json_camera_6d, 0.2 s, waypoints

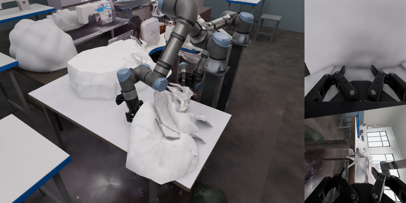R 224 -85 1488, -12 68 -73, -4 -73 -68, 88. L -80 116 1210, 22 85 48, 49 -53 69, 88. Camera 810, 1 -80 -61
{"right": {"position": [0.224, -0.085, 1.488], "rotation": [0.992, 0.051, -0.114, -0.040, -0.733, -0.679], "gripper": 0.088}, "left": {"position": [-0.080, 0.116, 1.210], "rotation": [-0.841, -0.082, 0.534, 0.492, -0.527, 0.693], "gripper": 0.088}}

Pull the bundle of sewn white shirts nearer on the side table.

{"right": {"position": [0.223, -0.081, 1.481], "rotation": [0.994, 0.039, -0.104, -0.042, -0.739, -0.672], "gripper": 0.088}, "left": {"position": [-0.080, 0.116, 1.210], "rotation": [-0.842, -0.082, 0.534, 0.491, -0.527, 0.693], "gripper": 0.088}}
